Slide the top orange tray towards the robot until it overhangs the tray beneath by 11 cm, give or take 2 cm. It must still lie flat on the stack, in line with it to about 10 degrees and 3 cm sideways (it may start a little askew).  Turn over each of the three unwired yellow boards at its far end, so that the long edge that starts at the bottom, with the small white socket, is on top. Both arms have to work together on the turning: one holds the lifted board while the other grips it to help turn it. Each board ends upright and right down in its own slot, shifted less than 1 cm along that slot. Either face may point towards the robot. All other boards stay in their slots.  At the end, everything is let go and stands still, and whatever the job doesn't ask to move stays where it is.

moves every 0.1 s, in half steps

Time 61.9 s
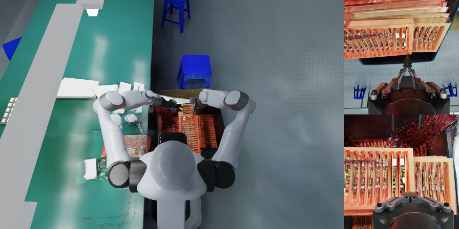C563 R548836424481598506500494600001e590695367 L527806420584554501499500600030e424702369

R499470496500500513500
R497472495498498520500 Le489508496
R503482497498500514500 Le489508496
R502482501499500516500
R495480496498498525500
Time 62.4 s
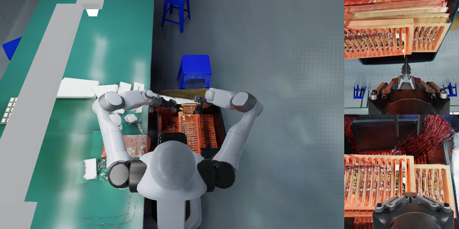C563 R547831423466594504500496600001e597694364 L527806420584554501499500600030e423703369

R505484497497500522500
R503484497498500520500
R499482497499500521500
R503486499498500518500
R501488498497500516500
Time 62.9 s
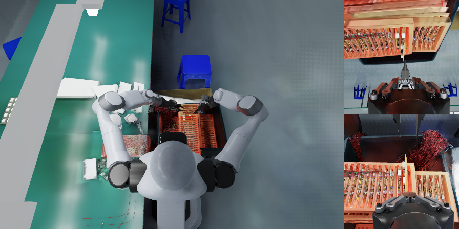C563 R547827421449586502500498600002e605698360 L527806420584554500499500600030e423703369

R500488500499500515500
R503490499499500515500
R503490497498500514500
R503490499498500512500
R500488500500500513500
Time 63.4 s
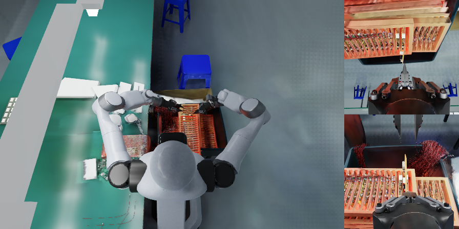C563 R547825421439579501500499600002e608702358 L527806420584554501499500600030e423703369

R501490498499500510500
R503492499499498510500
R500490500500498513500
R503490499498500514500
R503490497498500514500
